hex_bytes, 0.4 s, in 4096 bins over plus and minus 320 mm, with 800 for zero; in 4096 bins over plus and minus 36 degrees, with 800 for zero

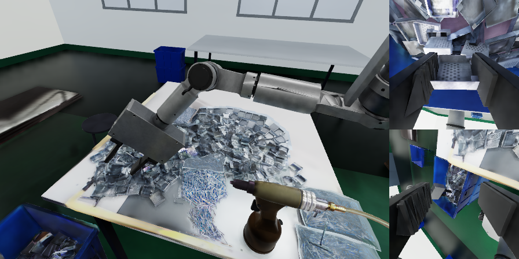R -172 348 327, -64 77 1, 77 64 1, 59. L -536 713 113, 26 91 -32, 55 14 82, 40. Base. Camera 624, 2 59 81, 100 -3 0

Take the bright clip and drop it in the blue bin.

80080080080080080031083977A81587382383799180080080B
